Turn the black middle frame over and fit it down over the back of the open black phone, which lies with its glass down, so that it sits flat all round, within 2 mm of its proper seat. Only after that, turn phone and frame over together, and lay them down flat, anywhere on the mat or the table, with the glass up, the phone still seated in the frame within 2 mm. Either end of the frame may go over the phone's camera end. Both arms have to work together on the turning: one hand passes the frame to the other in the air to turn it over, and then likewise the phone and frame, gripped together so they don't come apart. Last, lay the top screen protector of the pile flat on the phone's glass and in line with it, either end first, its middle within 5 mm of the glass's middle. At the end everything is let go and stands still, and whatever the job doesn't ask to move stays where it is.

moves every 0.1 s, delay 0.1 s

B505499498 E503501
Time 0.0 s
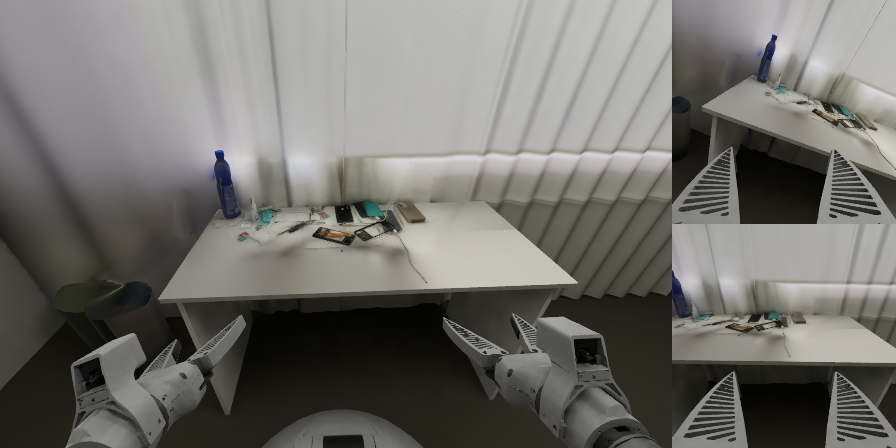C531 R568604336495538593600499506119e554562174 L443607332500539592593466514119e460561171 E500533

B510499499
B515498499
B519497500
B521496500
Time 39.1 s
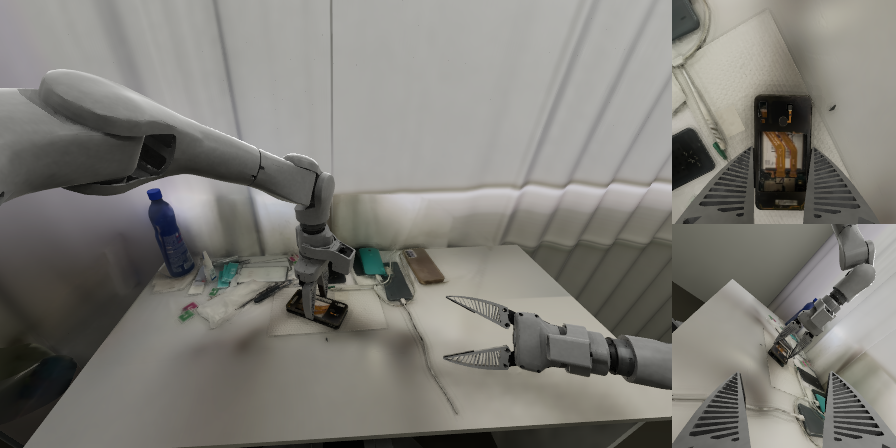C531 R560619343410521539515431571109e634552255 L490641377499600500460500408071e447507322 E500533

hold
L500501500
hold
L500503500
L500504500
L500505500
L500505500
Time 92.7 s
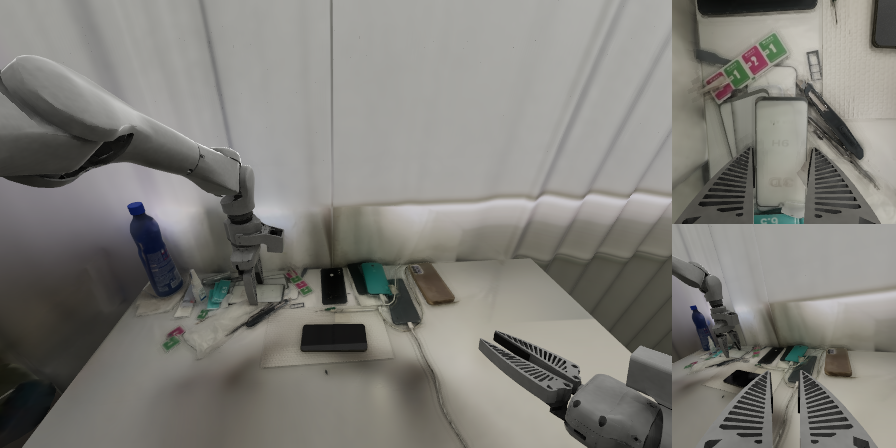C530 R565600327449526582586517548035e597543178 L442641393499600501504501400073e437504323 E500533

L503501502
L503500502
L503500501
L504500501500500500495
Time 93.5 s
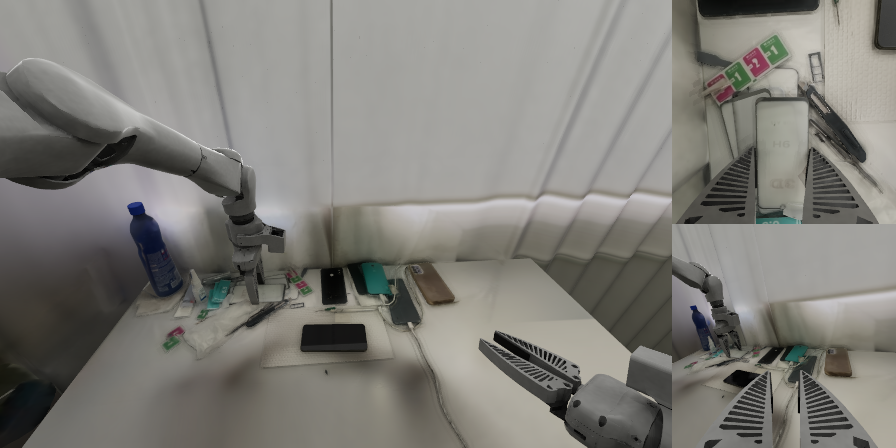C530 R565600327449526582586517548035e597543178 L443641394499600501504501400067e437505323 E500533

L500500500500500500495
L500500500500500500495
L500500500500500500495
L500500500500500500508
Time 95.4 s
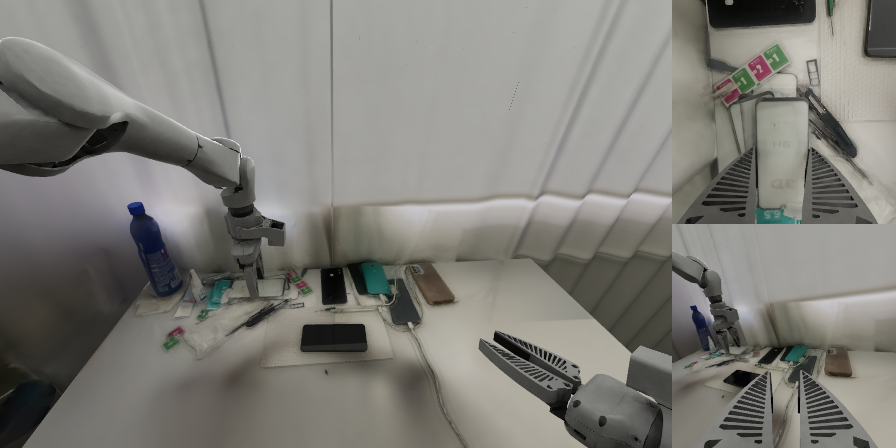C530 R565600327449526582586517548035e597543178 L443636394500600502504502400065e437501322 E500533

hold
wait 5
L502494498
L505488496
L514483490
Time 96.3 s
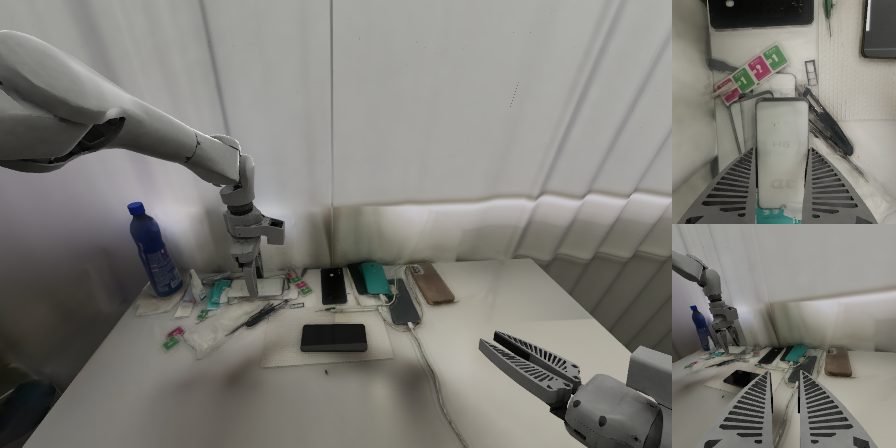C530 R565600327449526582586517548035e597543178 L443634393499600501505501400065e436499322 E500533

L521482485
L527487482
L529494481501502500500
L525498484
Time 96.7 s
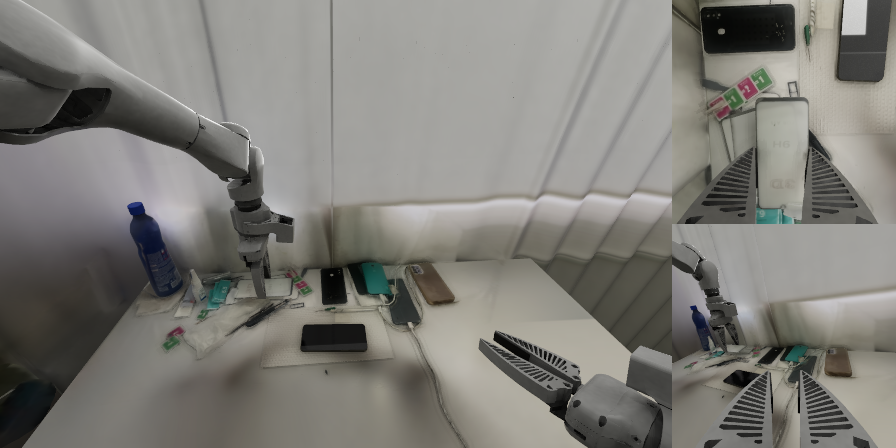C530 R565600327449526582586517548035e597543178 L452629386500600501505501400065e437492319 E500533

L526500484
L528500481
L525500483e500497499
L524500483e501498500
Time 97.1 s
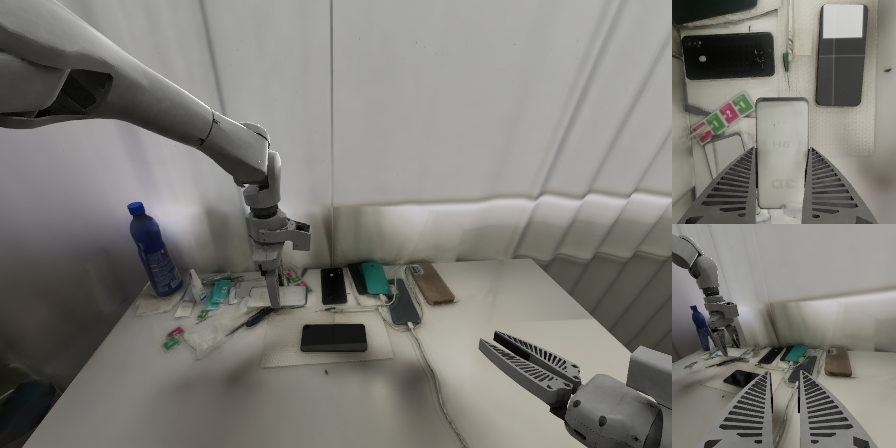C530 R565600327449526582586517548035e597543178 L463629379500600501504501400065e438488318 E500533

L525504480500501501500
L523503481
L525502482
L528502480500502500500
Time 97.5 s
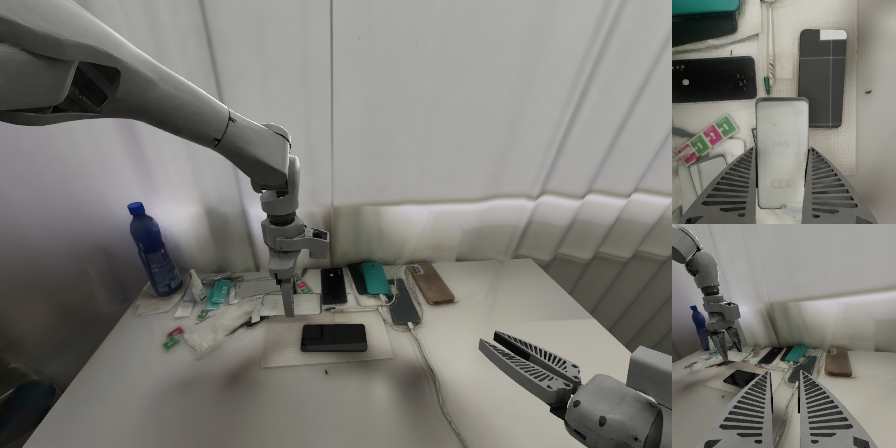C530 R565600327449526582586517548035e597543178 L472629372499600501503501400065e440487318 E500533

L525502483
L522502483e504503502
L521502484e504504502
L518504484
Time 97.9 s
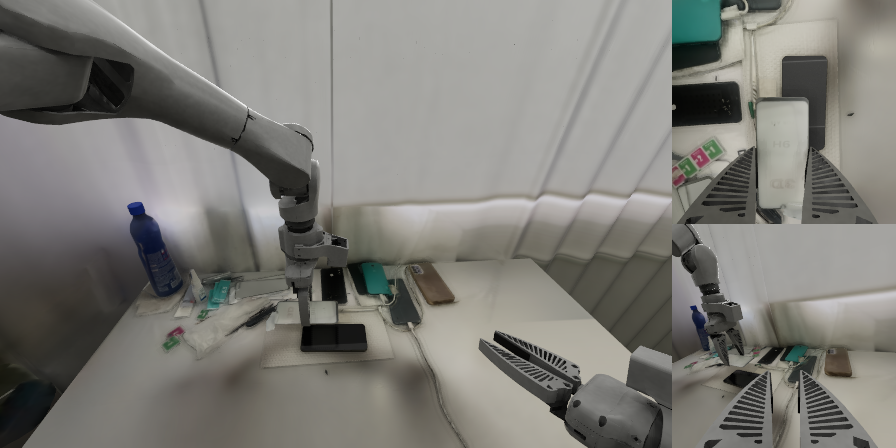C530 R565600327449526582586517548035e597543178 L482629365499600501502501400065e443486318 E500533

L515503488
L510502493
L508504495
L508506495501501500500
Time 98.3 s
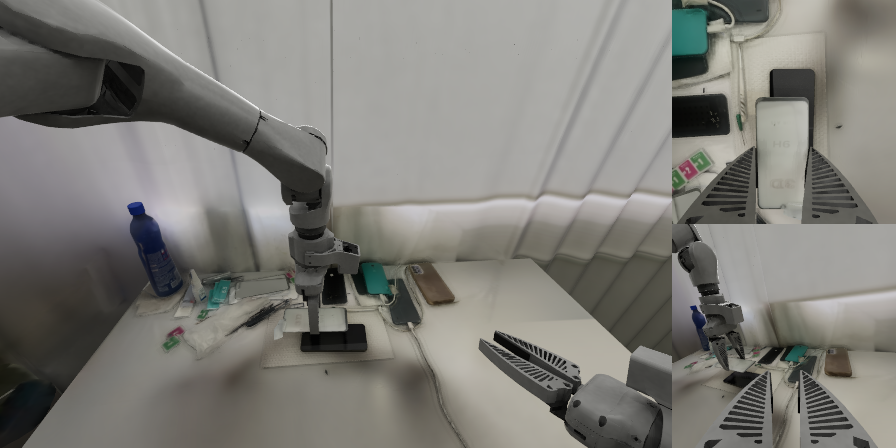C530 R565600327449526582586517548035e597543178 L487630361499600500502500400065e444487319 E500533

L508506495
L507505496
L506504497
L506504497
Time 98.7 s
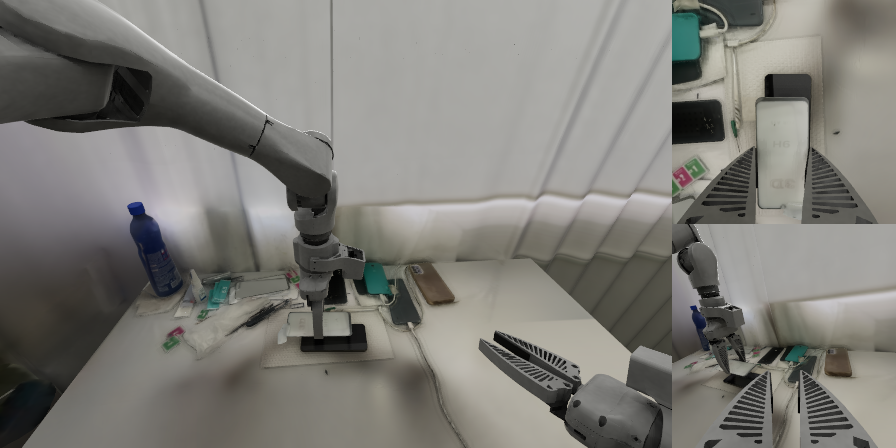C530 R565600327449526582586517548035e597543178 L489631359499600501501501400065e445488319 E500533

L506504497
L506504497
L505504498
L504502499
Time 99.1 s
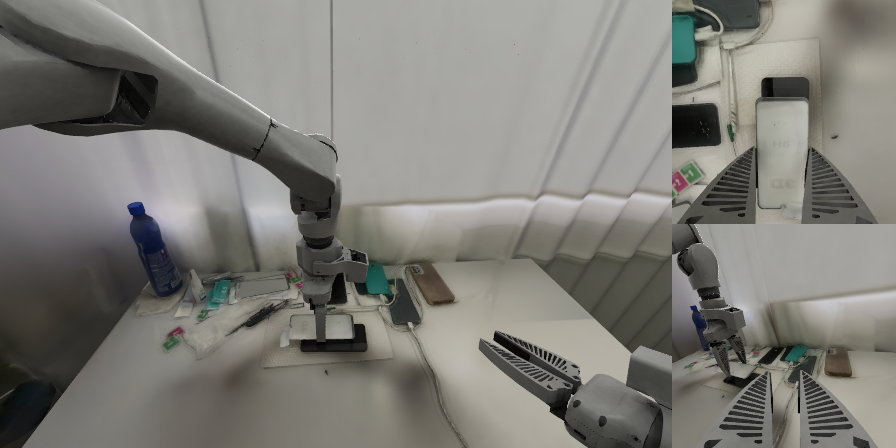C530 R565600327449526582586517548035e597543178 L491633358499600501501501400065e446489319 E500533

L503501500
L502501501
L502501501
L502501501
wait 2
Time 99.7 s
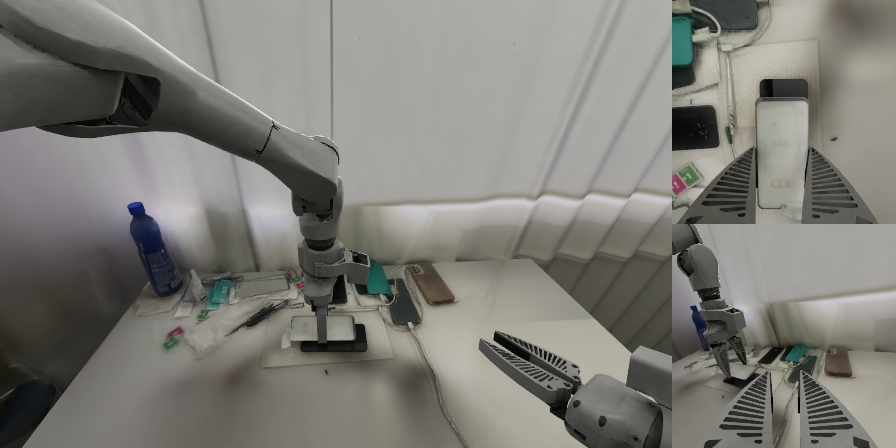C530 R565600327449526582586517548035e597543178 L491633358499600501501501400065e447489320 E500533

hold
L503501500
L506503500
L509506499499500500500
L511508499
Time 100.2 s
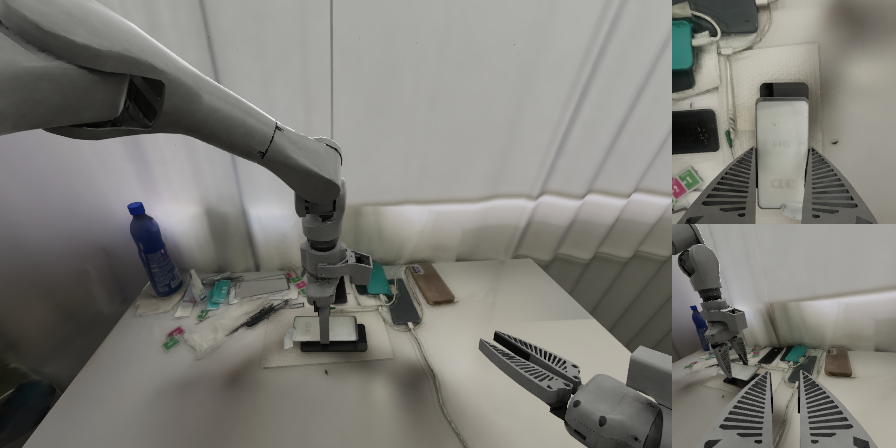C530 R565600327449526582586517548035e597543178 L493634358499600501501501400065e448490320 E500533

L508506498
L506505497
L506505498499500500500
L506506499
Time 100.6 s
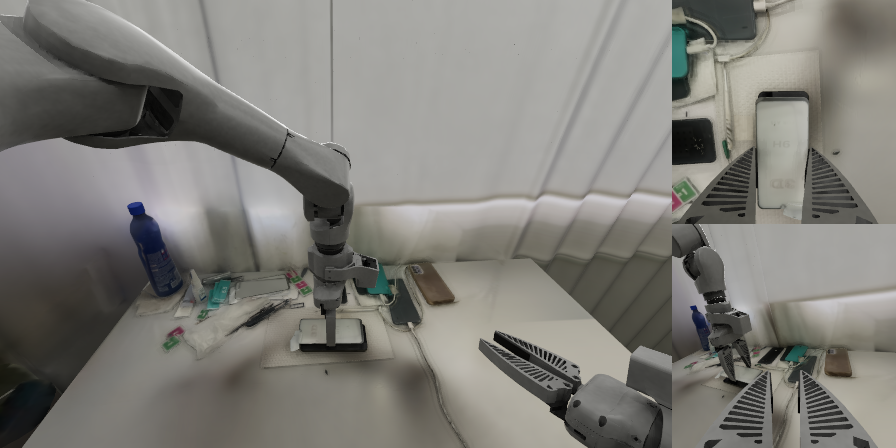C530 R565600327449526582586517548035e597543178 L496636358499600501501501400065e451492321 E500533

L504504499
L502503499
L501504499
L501505499
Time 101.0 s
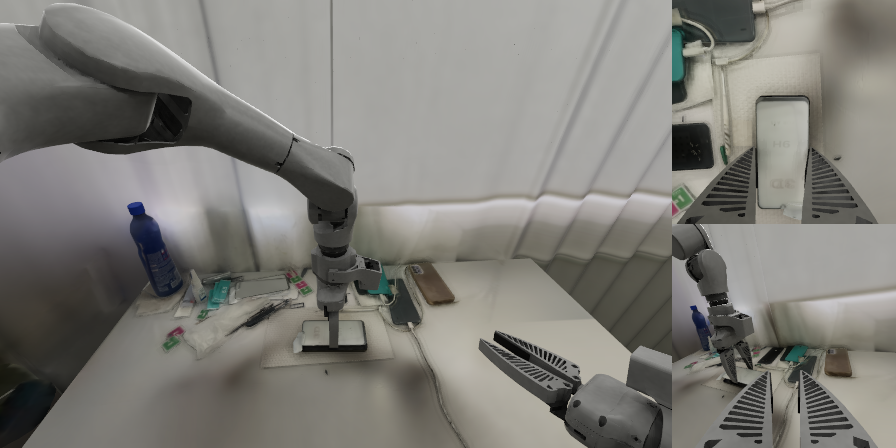C530 R565600327449526582586517548035e597543178 L498637358499600500501500400065e452494321 E500533

L501505500
L500505501
L500505501
L499503501
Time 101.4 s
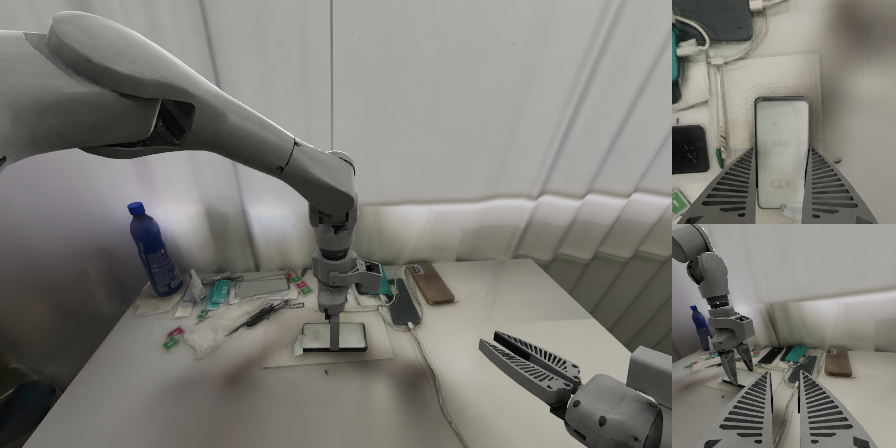C530 R565600327449526582586517548035e597543178 L498639358499600500501500400065e453495322 E500533

L499502502
L499501502
hold
hold
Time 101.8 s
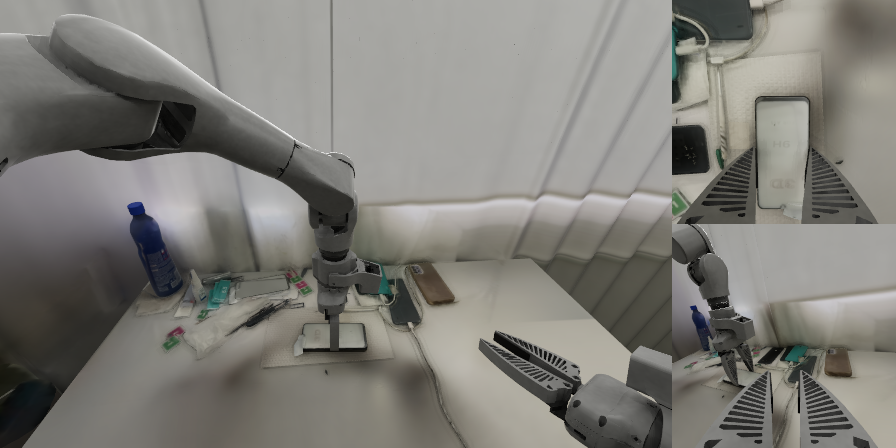C530 R565600327449526582586517548035e597543178 L498640358499600500501500400065e453495322 E500533

hold
L500501500499500500517
L500500500499500500517
L500500500500500500511
hold
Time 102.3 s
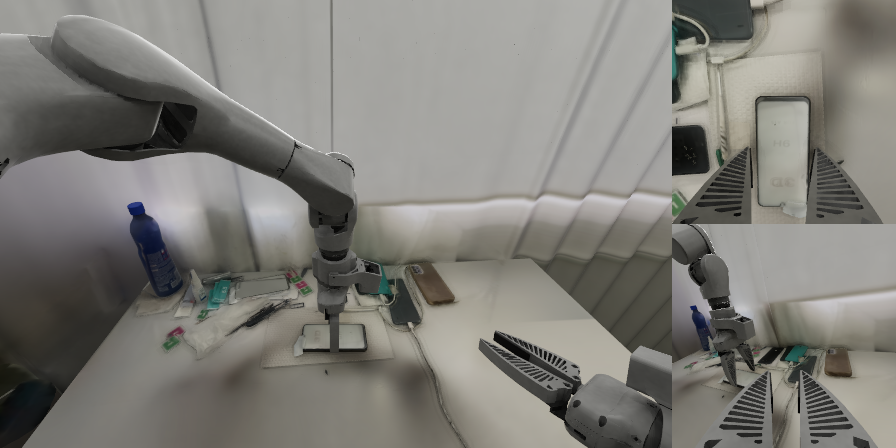C530 R565600327449526582586517548035e597543178 L498640358499600500501500400080e453495322 E500533

hold
hold
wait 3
L500492499
L500485500
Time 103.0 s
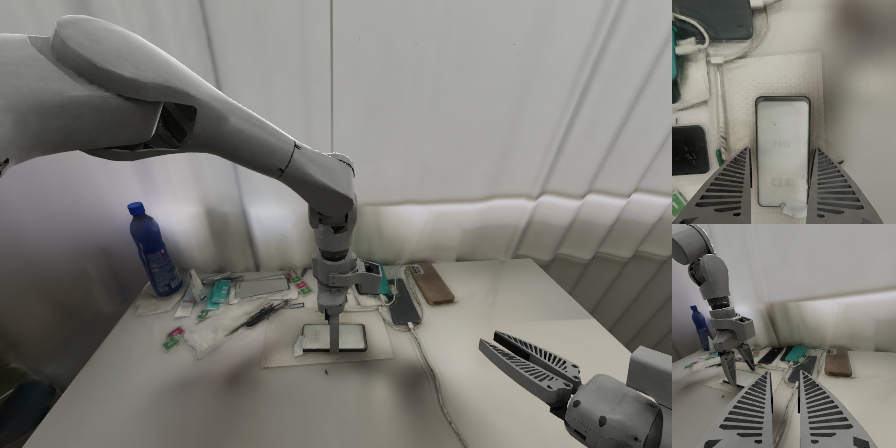C530 R565600327449526582586517548035e597543178 L498639358499600500501500400081e453495321 E500533

L498472500
L495462500
L486455502
L479453503e471471487
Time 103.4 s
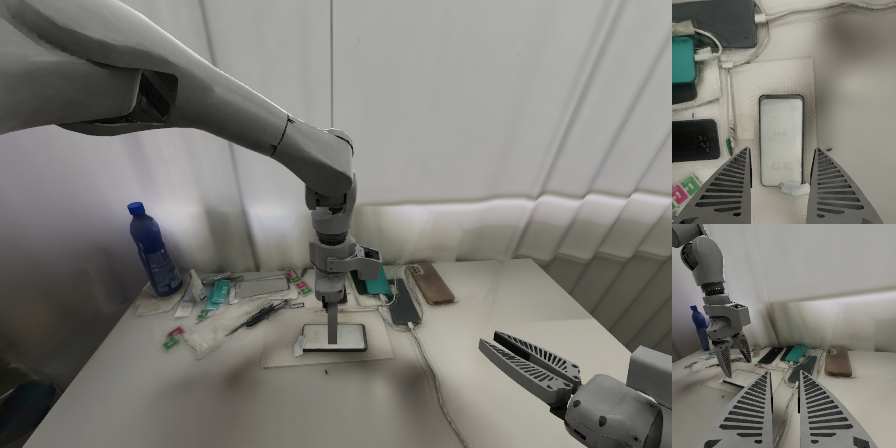C530 R565600327449526582586517548035e597543178 L496628357500600499501499400081e450488319 E500533

L484470504e478484492
L493489502
hold
hold
